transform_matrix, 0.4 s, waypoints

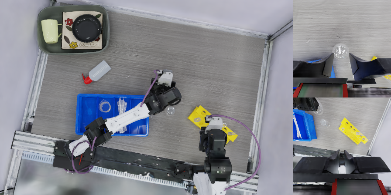R 178 -273 271, 52 9 -85, 17 -99 0, 16. L 372 -65 102, 65 -1 -76, 1 -100 2, 55. Camera 147 -22 1526, 12 1 -99, 18 -98 1
right matrix: 0.837 0.165 0.521 0.178 0.138 -0.986 0.091 -0.273 0.529 -0.004 -0.848 0.271; gripper: 0.016
left matrix: 0.763 0.008 0.646 0.372 0.019 -1.000 -0.009 -0.065 0.646 0.019 -0.763 0.102; gripper: 0.055

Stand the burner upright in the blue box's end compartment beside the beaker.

left matrix: 0.766 0.007 0.643 0.371 0.015 -1.000 -0.007 -0.063 0.643 0.015 -0.766 0.093
